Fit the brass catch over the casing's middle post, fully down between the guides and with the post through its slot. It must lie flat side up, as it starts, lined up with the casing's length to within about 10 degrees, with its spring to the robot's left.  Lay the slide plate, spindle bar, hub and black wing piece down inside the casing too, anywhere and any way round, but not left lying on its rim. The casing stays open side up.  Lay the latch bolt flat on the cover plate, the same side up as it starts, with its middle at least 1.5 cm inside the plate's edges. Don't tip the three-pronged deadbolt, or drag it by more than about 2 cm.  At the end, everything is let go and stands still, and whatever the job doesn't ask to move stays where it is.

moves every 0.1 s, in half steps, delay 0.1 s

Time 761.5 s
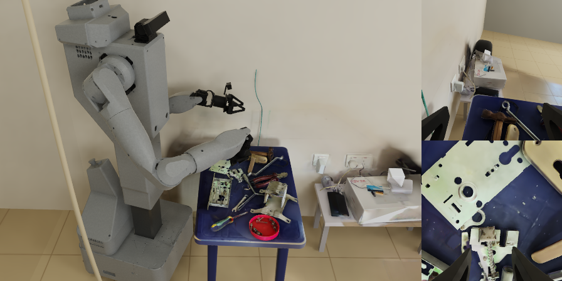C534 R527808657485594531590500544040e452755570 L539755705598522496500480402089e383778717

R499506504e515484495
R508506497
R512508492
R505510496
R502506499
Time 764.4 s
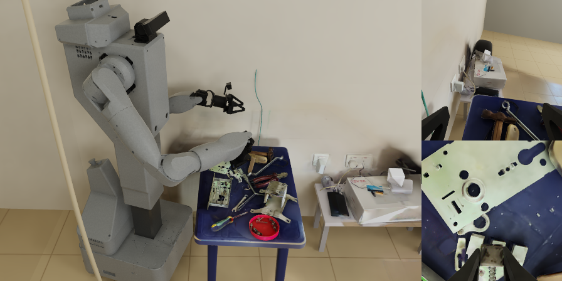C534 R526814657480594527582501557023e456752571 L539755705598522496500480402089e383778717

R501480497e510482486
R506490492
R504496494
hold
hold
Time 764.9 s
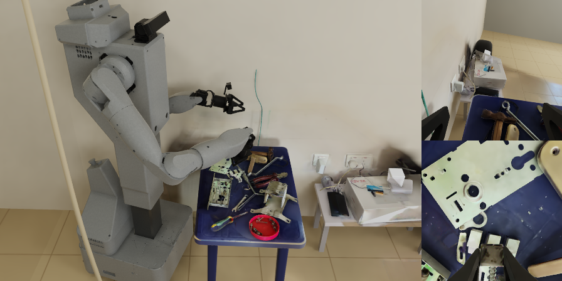C534 R526810657480594528582501557023e458749569 L539755705598522496500480402089e383778717

hold
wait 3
R488500527497512499490
R476500555495526498490
R474500549497518499490
R469500557498514501490
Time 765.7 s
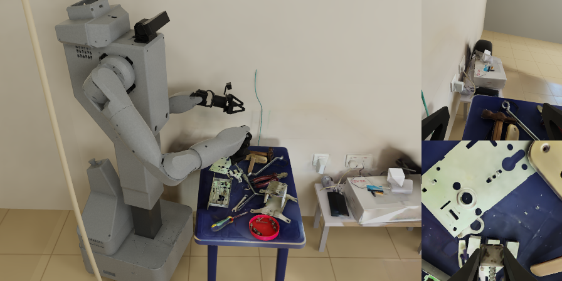C534 R524810661485595526589501547023e457750570 L539755705598522496500480402089e383778717

R473498562496524499490
R482498546497518499490
R476496555499516498490
R473500562495524498490
R477500550497516499490
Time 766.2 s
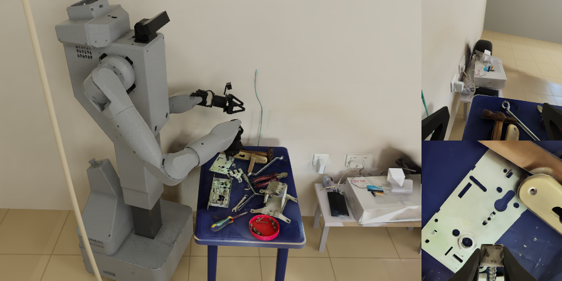C534 R519810672491596525596502529023e456755576 L539755705598522496500480402089e383778717

R471500558500514500490
R474500560497522497490
R477500550497518497490
R479512543497516499490
R486522532496522499490e470538542
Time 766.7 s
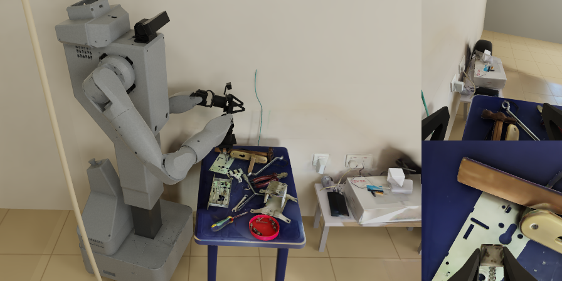C534 R513811685497597523599501512023e454760583 L539755705598522496500480402089e383778717

R489522525497518499490e467538539
R484526520501508504490
R487526511
R501518502
R504514501e477522519
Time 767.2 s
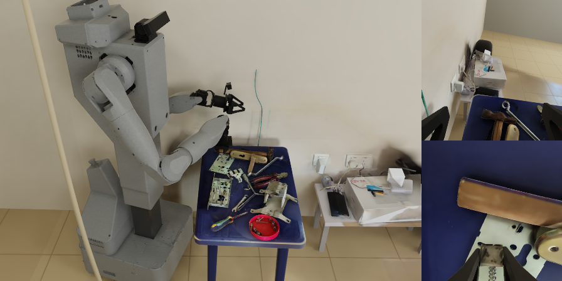C534 R511817688499598521600501502023e448766589 L539755705598522496500480402089e383778717

R503512503e472526522
R492514509
R482516510
R496514506
R501510504e479518520
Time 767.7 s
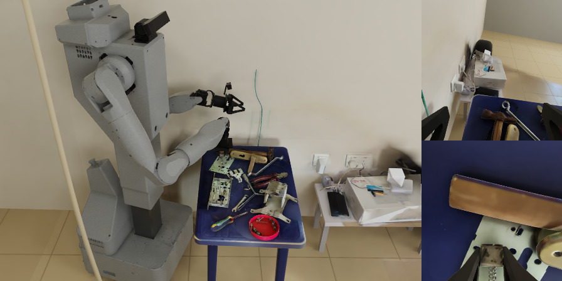C534 R511820688499598521600501502023e444769592 L539755705598522496500480402089e383778717

R501504504502498499514e481516519
R494502508502498499513
R486504509501498502511
R498500505
hold
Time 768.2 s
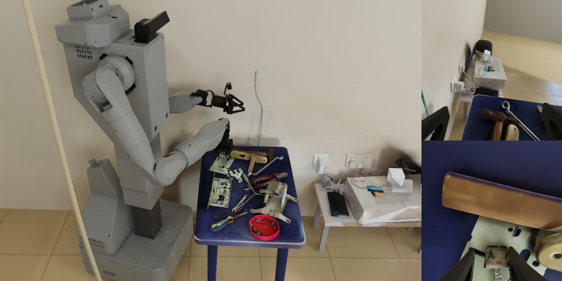C534 R512821688500598521600500502034e442771594 L539755705598522496500480402089e383778717

hold
hold
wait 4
R504490499
R509480497
R509472497
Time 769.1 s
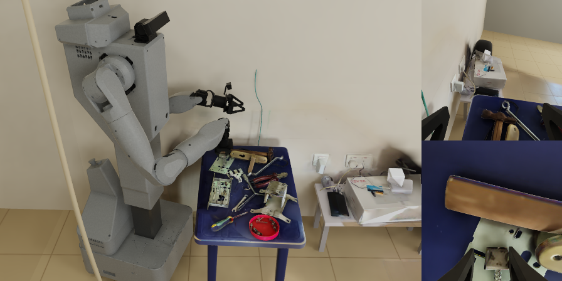C534 R511820688499598521600501502034e442771594 L539755705598522496500480402089e383778717

R513466495e502500506
R497446484e496500489
R479430475
R453434461
R458442440
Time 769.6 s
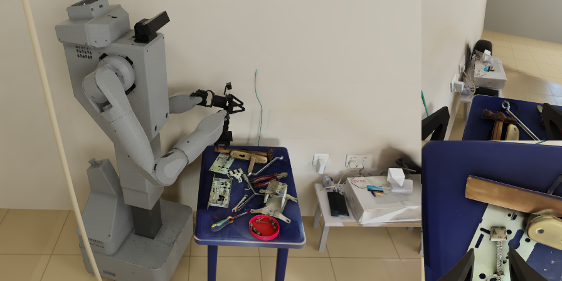C534 R509807687499597522600501503034e443770591 L539755705598522496500480402089e383778717

R458446432
R457446435
R473470463
R482498489
R494508502
